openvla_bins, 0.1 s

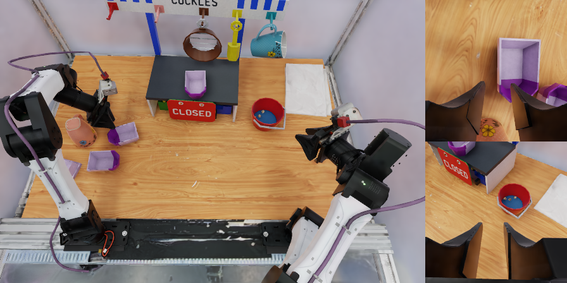R 242 -21 680, -51 -64 58, 85 -47 24, 29. L -355 -72 917, 68 28 68, 34 70 -63, 38. Camera 855, 2 -46 -89

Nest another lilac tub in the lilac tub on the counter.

128 128 128 128 128 128 89 128 128 128 128 128 128 113
